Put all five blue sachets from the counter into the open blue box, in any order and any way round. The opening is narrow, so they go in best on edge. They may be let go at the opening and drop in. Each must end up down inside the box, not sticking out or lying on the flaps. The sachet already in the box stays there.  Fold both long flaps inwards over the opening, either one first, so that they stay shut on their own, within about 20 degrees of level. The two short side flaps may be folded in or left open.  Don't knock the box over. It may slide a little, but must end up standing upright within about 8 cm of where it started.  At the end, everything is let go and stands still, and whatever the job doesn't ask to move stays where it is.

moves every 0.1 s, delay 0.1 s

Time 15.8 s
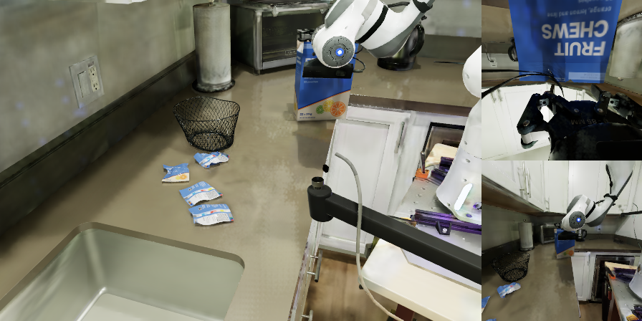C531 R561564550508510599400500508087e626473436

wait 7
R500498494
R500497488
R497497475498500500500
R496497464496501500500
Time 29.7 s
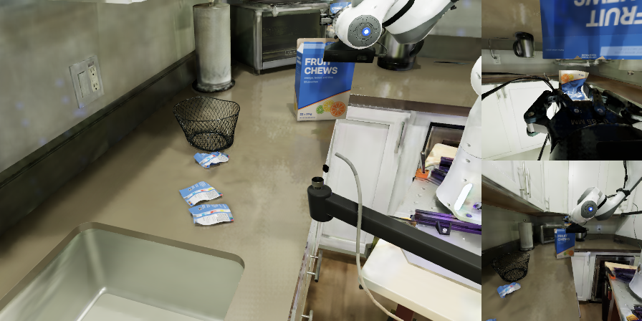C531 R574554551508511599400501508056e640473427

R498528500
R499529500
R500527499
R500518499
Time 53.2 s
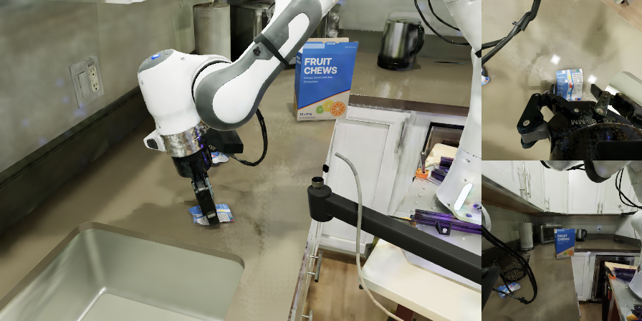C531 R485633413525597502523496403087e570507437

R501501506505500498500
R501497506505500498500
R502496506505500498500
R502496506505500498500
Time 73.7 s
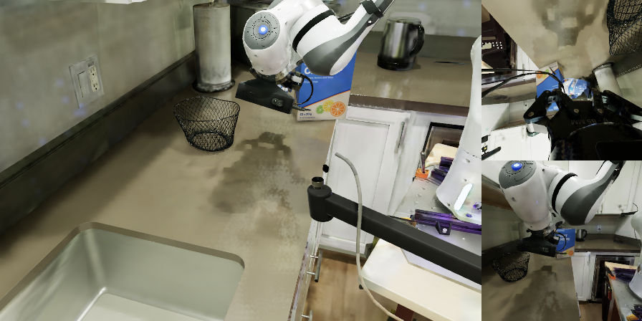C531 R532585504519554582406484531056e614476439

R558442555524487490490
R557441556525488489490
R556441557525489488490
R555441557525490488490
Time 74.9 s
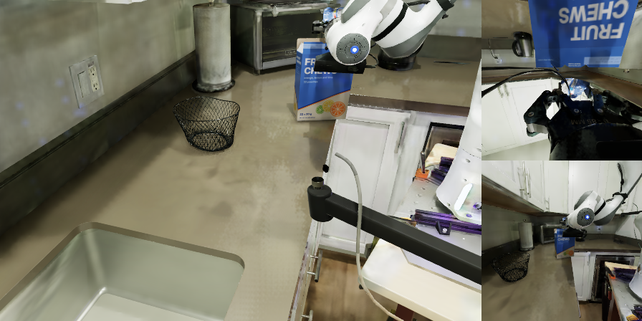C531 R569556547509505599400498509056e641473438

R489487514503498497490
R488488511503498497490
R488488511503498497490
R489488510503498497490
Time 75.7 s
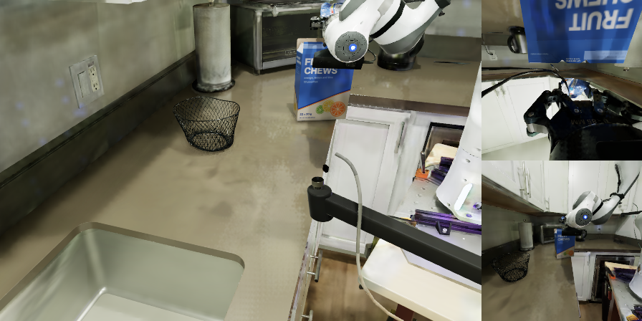C531 R567553551507502600400499507056e640473439

hold
hold
R500500498
R500500498
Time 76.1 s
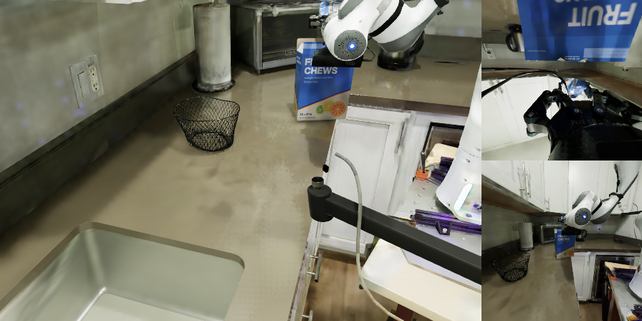C531 R566553551507502600400500507056e639473439

R500500498
hold
hold
R502500499
R502500499
R502501499
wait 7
R501504498
R503509497
R502518497
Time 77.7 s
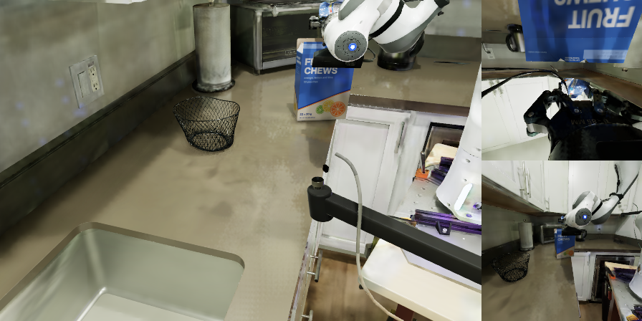C531 R566554550507502600400501507056e639473439

R502526498
R500528499
R498527501
R497517502503501500490
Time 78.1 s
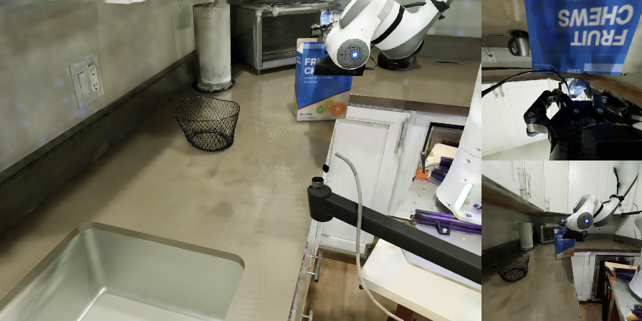C531 R568561549507505600400500507056e636473440

R497509503504501500490
R497502503504501500532
R496499503503501501532
R496497503503500501532
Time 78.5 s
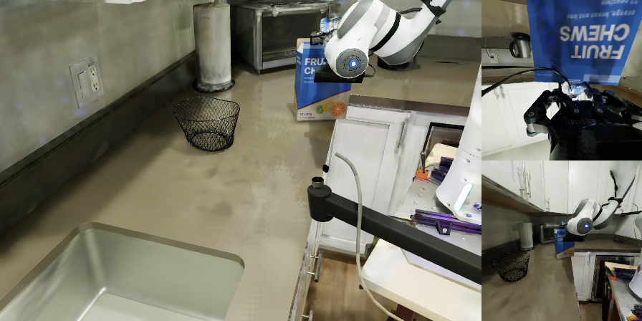C531 R568564549507504600400501507059e633473441

R496497503503500501525
R496498503503500501516
R496500502502500500508
R497501501
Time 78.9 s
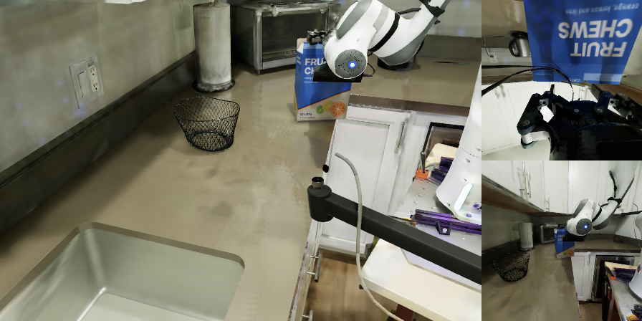C531 R568563550508502600400500508087e632473442

R497501500
hold
hold
hold
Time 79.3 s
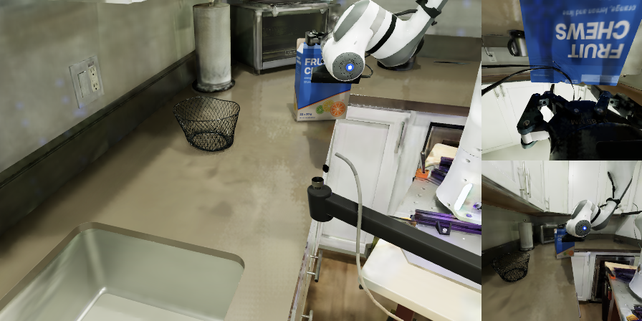C531 R566564550507501600400500507087e630473442

R502499500
R502499500
R502499500
R502499500
R502499500
R502499500
R502499500
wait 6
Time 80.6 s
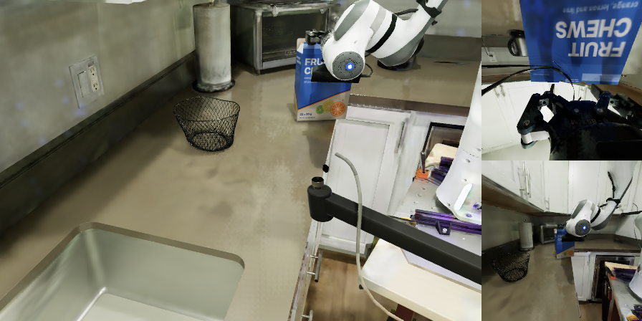C531 R567563550507501600400500507087e631473442

hold
R500492496
R500484494498500499500
R500474492492498494500
R500469489486497490500
R502477491477495484500
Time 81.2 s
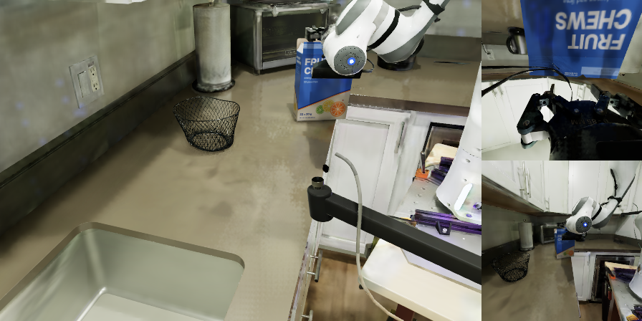C531 R565558549506504600400505505087e638473440

R504485493472492481500
R504493496469489479500
R502497499468486478500
R499499501469482478500
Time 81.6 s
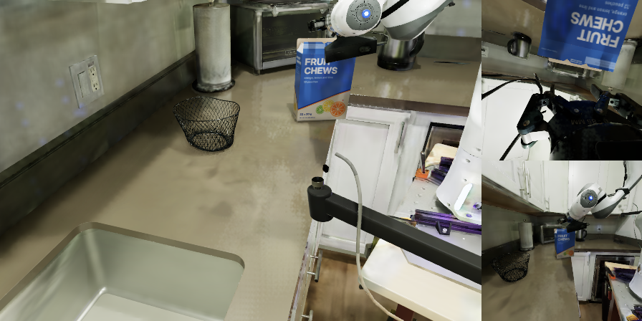C531 R566556547501528596403523494087e653474435

R496501503470479479500
R495502504471477481500
R495503506473476483500
R493503506475474485500
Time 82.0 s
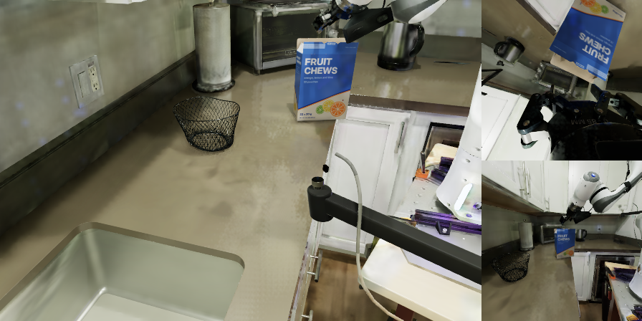C531 R567558546491561579416538462087e663477434

R491503506476473487500
R490503505477470489500
R489502505478468491500
R489501506478466494500
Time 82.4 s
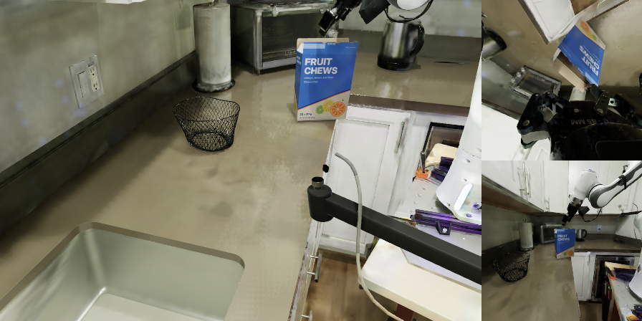C531 R566561546481580557436534431087e668479441

R491500506479465495500
R492500505479464497500
R492499504480463499500
R492498504482466502500
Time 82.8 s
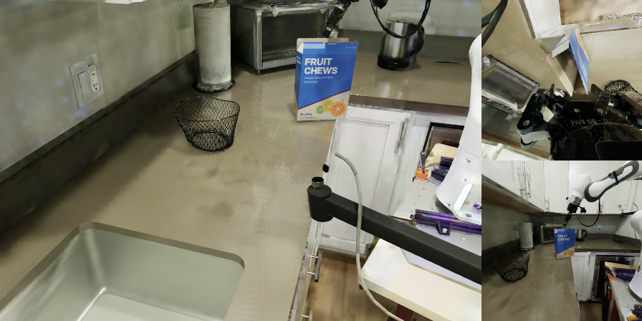C531 R565564547471590532463521409087e674483452

R493496504484469505500
R494495504488475506500
R494495505490480506500
R495495505493486505500
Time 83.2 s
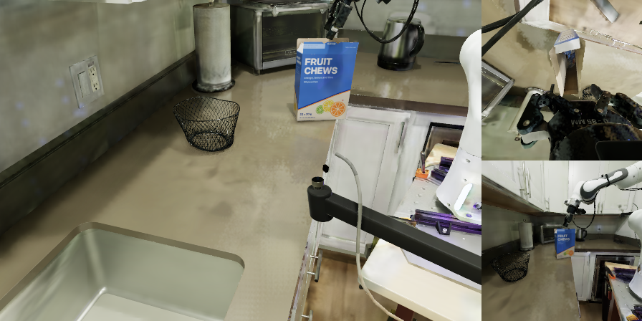C531 R564568546463593507493505400087e679490465

R495495506495491504500
R496492506498496503500
R497489507
R498487508
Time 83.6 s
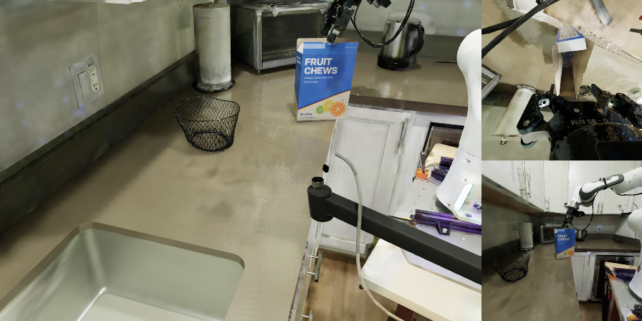C531 R563570545460592499504500400087e681494470

R499487508
R499487508
R500488508
R500491505
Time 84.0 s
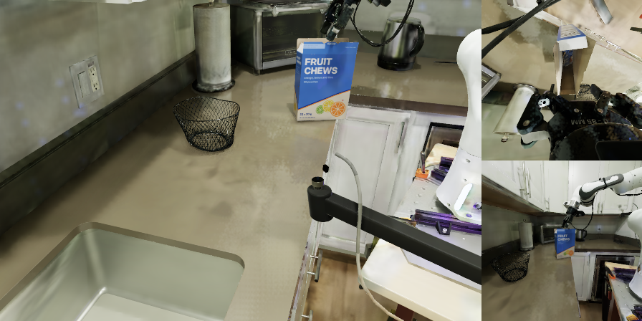C531 R563568547458591498503500400087e681494470

R500495503
hold
hold
hold
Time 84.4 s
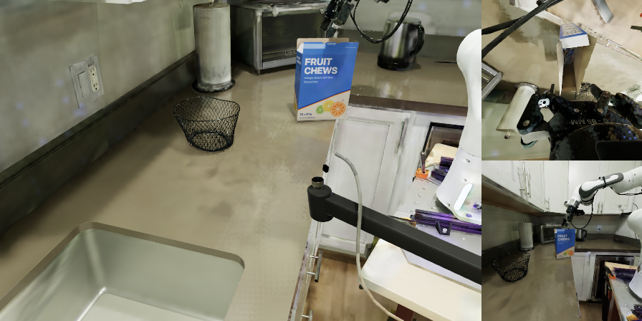C531 R563567548458591499503500400087e680494470

hold
hold
hold
hold
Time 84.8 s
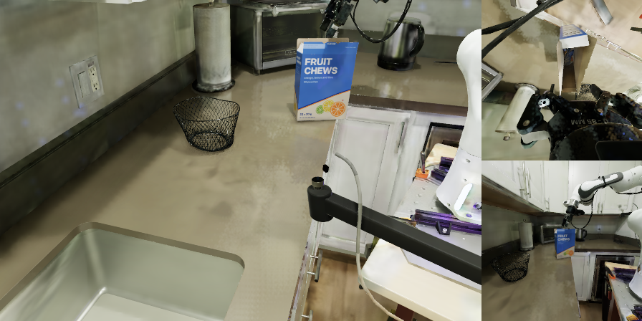C531 R563567548459591499503500400087e679493470

hold
R503508500
R504517500
R505521500
R505523500
R502518501
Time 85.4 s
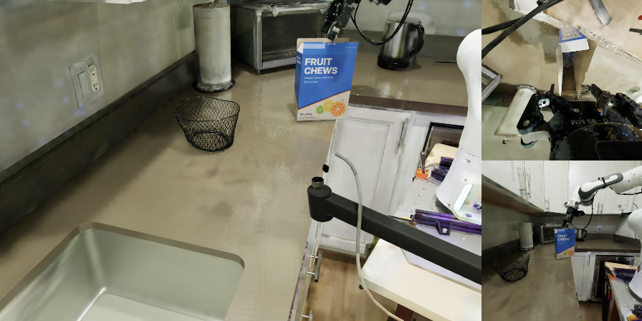C531 R564570547460592497503498400087e679493470

R500512502
R498508502502500501460
R498506502502500501460
R497506502502500501460
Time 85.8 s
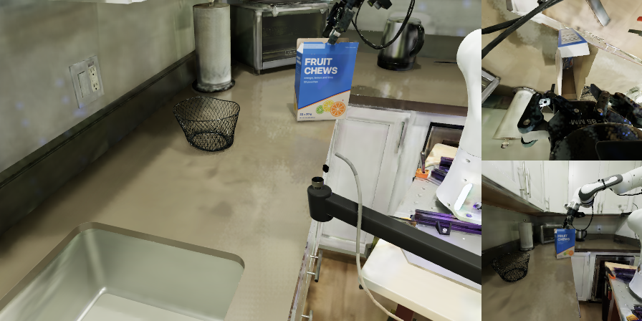C531 R565572547460592497503498400080e680494470

R497506502502500501460
R498506502502500501463
R499505501502500501472
R499503501501500500481
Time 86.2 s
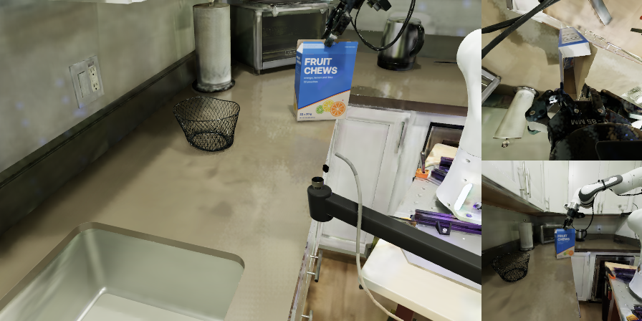C531 R564573547459591498503499400044e680494470

R500502500501500500490
hold
hold
hold
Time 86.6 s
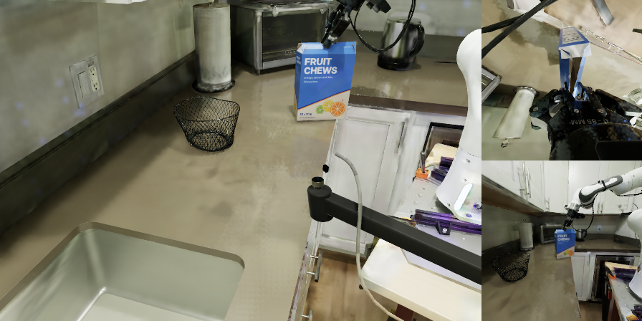C531 R564574548459591499503500400030e680494470

hold
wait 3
R500502493499500500522
R500506485499500500522
R500510483499500500519
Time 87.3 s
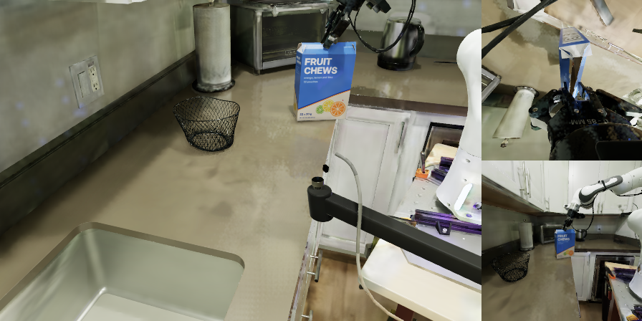C531 R564574547459591499503500400036e680494470

R500512483500501500511
R500512488
R501513491
R501509494
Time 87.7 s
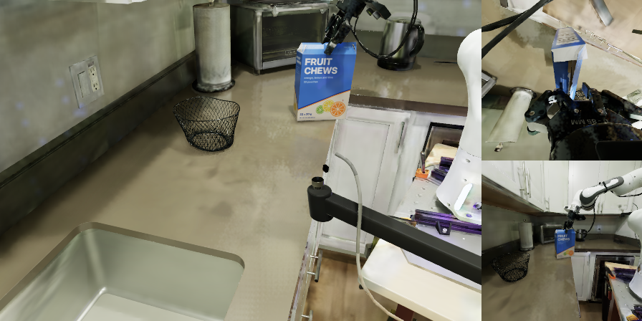C531 R564578544459591499504500400052e680494470

R501506496
R502505496
R502505496
R502505496
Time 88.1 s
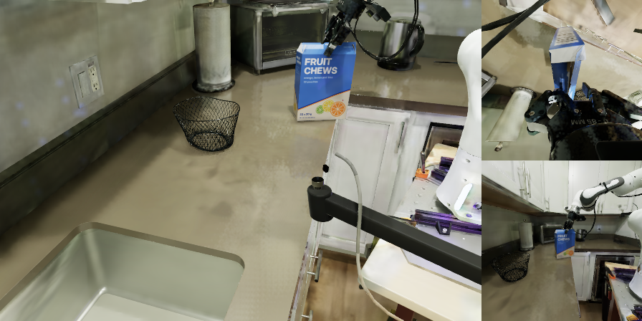C531 R564579543459591500504501400052e681494469

R502505496
R502505496
R502505496
R502494496
R502482497
R502474503
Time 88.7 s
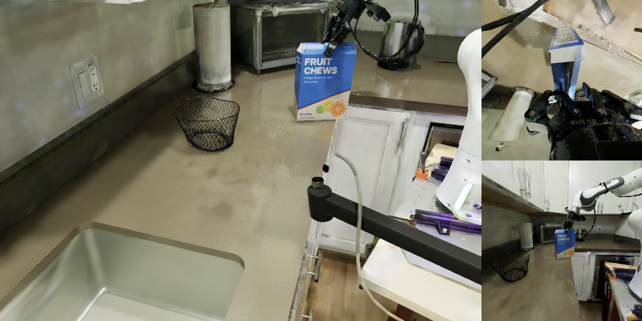C531 R563578543458591500503501400052e681494469

R502467509
R502471519
R500477525
R499489520497499500500
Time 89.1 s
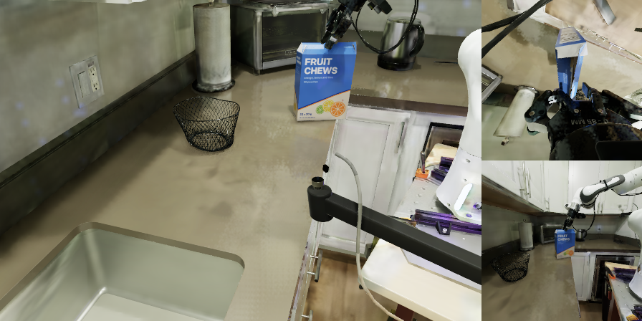C531 R564573547459591502502502400052e680493469

R497498514497498500500
R496508508497497500500
R497514506498497500500
R496517506499497500500
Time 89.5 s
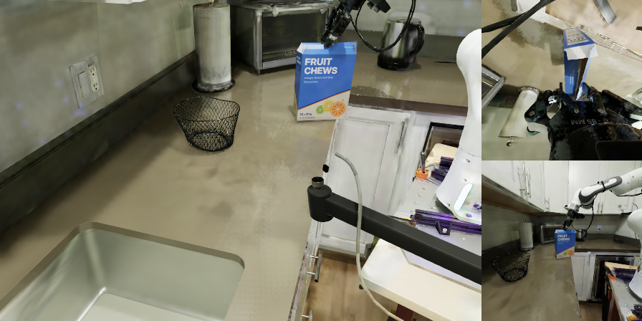C531 R565575550459591500501500400052e679494472

R496518508
R496512507
R496506505
R498507502
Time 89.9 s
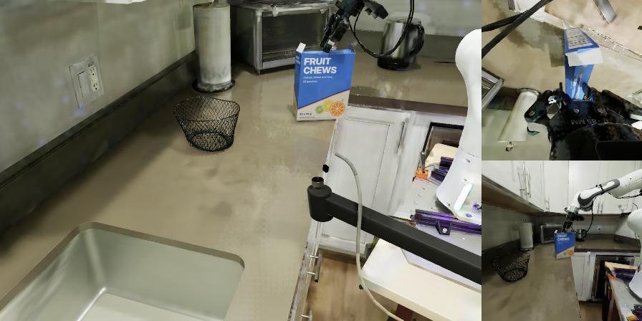C531 R564578552458591500501500400052e679495473

R498507501500497499500
R498507501500497499500
R498507501500497499500
R498507501500497499500
R498507501500497499500
R498498501500497499500
R499489501500497499500
R506473497500497499531
R513457494500497499531
